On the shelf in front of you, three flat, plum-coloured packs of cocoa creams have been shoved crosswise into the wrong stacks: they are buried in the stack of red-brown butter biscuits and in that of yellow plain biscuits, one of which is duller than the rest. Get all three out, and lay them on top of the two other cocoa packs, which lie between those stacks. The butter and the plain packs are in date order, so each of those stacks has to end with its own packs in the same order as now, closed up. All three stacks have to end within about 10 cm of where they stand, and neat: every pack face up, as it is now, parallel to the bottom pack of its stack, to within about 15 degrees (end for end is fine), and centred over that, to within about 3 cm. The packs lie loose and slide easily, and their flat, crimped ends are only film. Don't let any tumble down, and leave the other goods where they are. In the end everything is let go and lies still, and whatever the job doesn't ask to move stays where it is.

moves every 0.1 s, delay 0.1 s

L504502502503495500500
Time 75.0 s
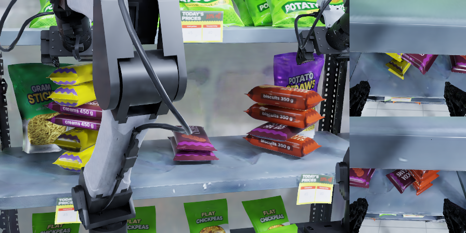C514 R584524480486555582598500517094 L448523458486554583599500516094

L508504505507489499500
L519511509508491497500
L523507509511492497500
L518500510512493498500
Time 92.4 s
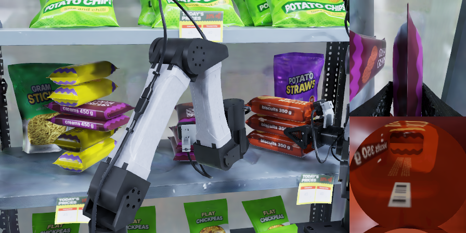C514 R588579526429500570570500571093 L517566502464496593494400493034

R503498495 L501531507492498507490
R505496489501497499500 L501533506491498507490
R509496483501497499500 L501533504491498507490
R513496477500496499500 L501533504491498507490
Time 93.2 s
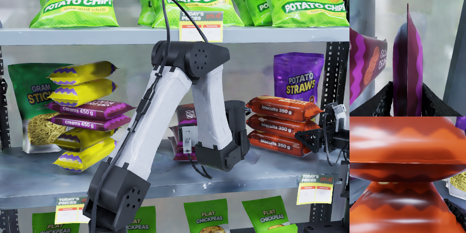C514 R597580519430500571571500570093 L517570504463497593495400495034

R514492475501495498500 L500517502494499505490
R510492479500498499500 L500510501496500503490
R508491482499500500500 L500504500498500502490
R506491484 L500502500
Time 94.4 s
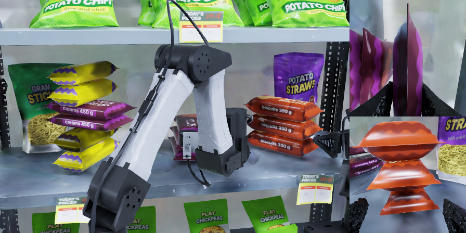C514 R604581509436502577577506564093 L517574504462500593500400500034

R501494494504501497500
R502494495505501497500
R502493496505501497500
R502493496504501498500
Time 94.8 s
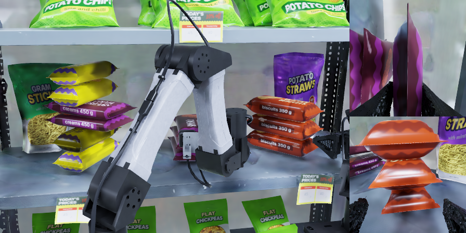C514 R604581508437502577577505563093 L517574504462500593500400500034

R502493496504501498500
R502492496504501498500
R503492496504501498500
R503492497504501498500
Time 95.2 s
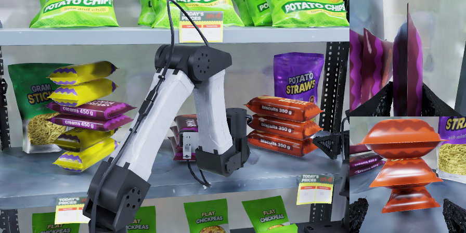C514 R604581508437503578578504563093 L517574504462500593500400500034

R502493499504500499500
R500497499
hold
hold
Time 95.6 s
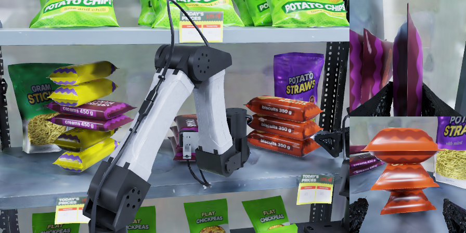C514 R605579508438502578578500562093 L517574504462500593500400500034

hold
R500501500499500501500 L502500503501503499490
L505500505503506499490
L505504506503506499490
L506506506503506499490
L505517501498505502490
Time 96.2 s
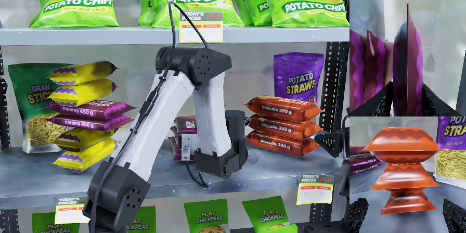C514 R605579508438502578578500562093 L516577505464500593501400500034

L504526496493504506490
L503529494491503507490
L502527494490503508490
L502527494489503509490
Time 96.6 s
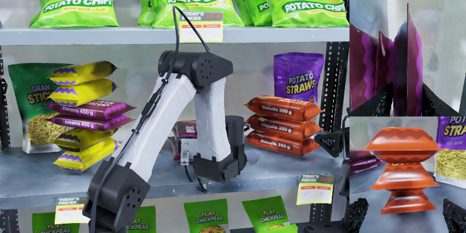C514 R605579508438502578578501562093 L516579505464500593501400500034

L503526494489503509490
L503526494489503509490
L503526494489503509490
L502526494489503509490
L501513498495501504540
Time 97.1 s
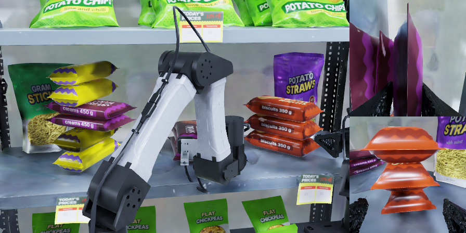C514 R605579508438502578578501562093 L516579505464500593501400500034

L500499503500500500540
L500499499500500500537
L501501494500500500507
L506497491501504499500
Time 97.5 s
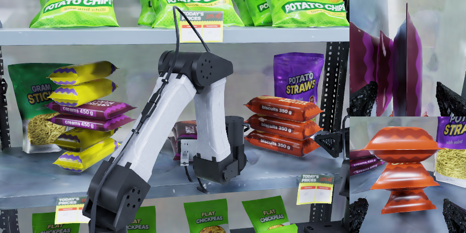C514 R605579508438502578578501562093 L516579505464500593500400500077

L508494489502508499500
L508494482500513498500
L508491479500516497500
L507487478500517496485
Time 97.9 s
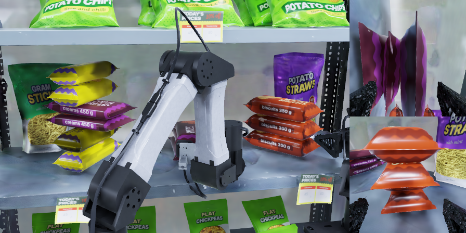C514 R605579508438502578578501562093 L516582499472502596503400503077

L508482480501518495485
L503485488499517496460
L497489495497515497461
L498488510501512498476
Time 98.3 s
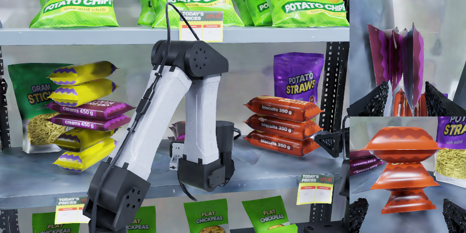C514 R605579508438502578578501562093 L517580494488505599502400505029

L498489520504509499495
L500492526504506501500
L502492529505504501500
L502496529504502501500
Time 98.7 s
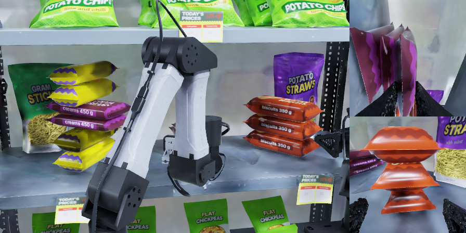C514 R605579508438502578578501562093 L515578500494503600501400503024

L499498528504501501500
L498503526501501502500
L497507524498500503500
R487500495497500500500 L497505520498500502500
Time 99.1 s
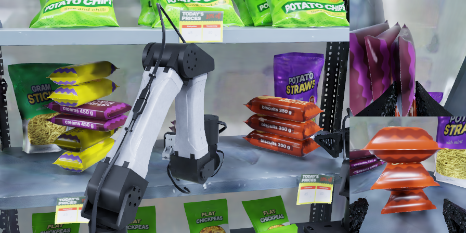C514 R605579508438502578578501562093 L514578507494499600501400499024

R475501490493500500500 L497506518497499502500
R464499484492500500500 L497502507498499502520
R459498484492499500500 L498498497499498501520
R463502485493499501500 L498495491500498501511
